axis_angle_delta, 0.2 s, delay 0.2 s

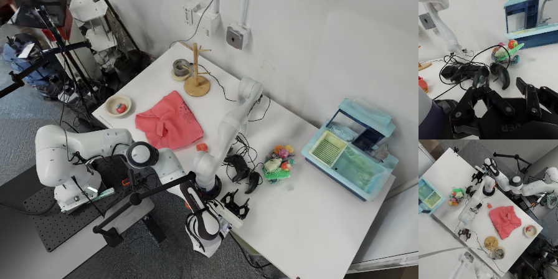R 553 -541 58, 95 25 -19, 21 -96 -19, 64. Camera 194 -710 1355, 29 35 -89, 77 -64 0

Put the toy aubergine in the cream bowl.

position: 6.6 -1.1 2.4; rotation: 0.61 -0.79 0.13 12.2; gripper: 6.4
